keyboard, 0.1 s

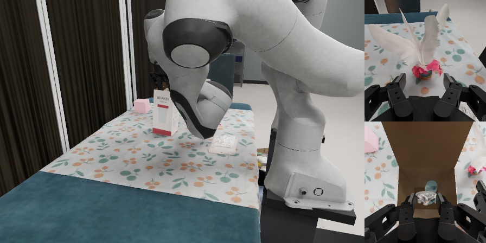R -69 244 1061, 8 91 40, 94 7 -35, 35. L 109 340 1037, 28 57 77, 94 0 -34, 65. Camera 437, 0 34 94, 100 0 0

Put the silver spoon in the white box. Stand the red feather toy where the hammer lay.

R> x35
